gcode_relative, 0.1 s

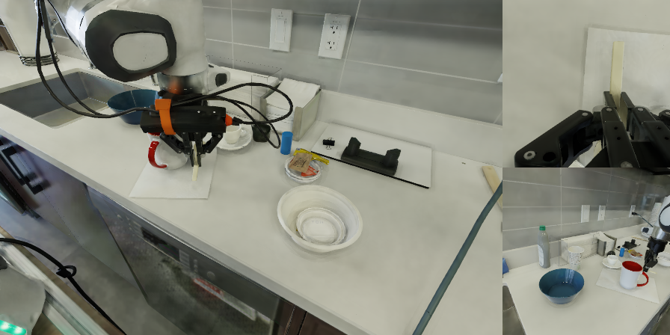R 400 -89 65, 6 7 -100, -57 82 2, 11. Camera 70 -431 411, 67 40 -62, 51 -86 1

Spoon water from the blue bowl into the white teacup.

G91 G1 X-0.3 Y0.4 Z-5.6 A0.0 B0.1 C0.2 S0.0
